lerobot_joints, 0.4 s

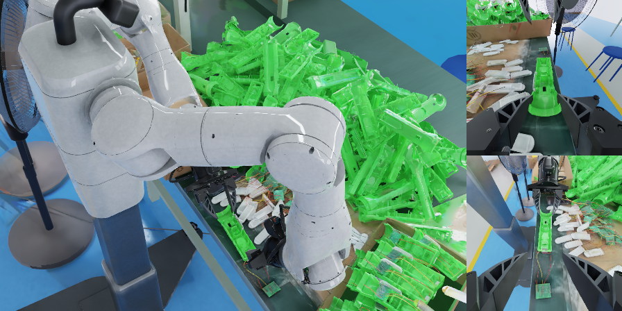R joints 28 -42 -108 -102 47 -46 9, 228 -271 111, 0 70 -71, 100 -1 0, 59. L joints 23 -60 40 -96 -51 -9 -4, 237 -79 39, -5 -80 -60, -100 7 0, 53. Camera -205 -829 1141, 37 59 -71, 85 -53 0
{"right_j1.pos": 27.7, "right_j2.pos": -42.0, "right_j3.pos": -107.8, "right_j4.pos": -102.4, "right_j5.pos": 46.9, "right_j6.pos": -46.0, "right_j7.pos": 9.4, "right_grip.pos": 66, "left_j1.pos": 22.9, "left_j2.pos": -59.6, "left_j3.pos": 39.6, "left_j4.pos": -95.5, "left_j5.pos": -50.6, "left_j6.pos": -8.6, "left_j7.pos": -4.3, "left_grip.pos": 59}

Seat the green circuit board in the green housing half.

{"right_j1.pos": 27.7, "right_j2.pos": -42.0, "right_j3.pos": -107.8, "right_j4.pos": -102.4, "right_j5.pos": 46.9, "right_j6.pos": -46.0, "right_j7.pos": 9.4, "right_grip.pos": 67, "left_j1.pos": 23.4, "left_j2.pos": -60.1, "left_j3.pos": 39.5, "left_j4.pos": -94.4, "left_j5.pos": -50.4, "left_j6.pos": -9.1, "left_j7.pos": -4.4, "left_grip.pos": 14}
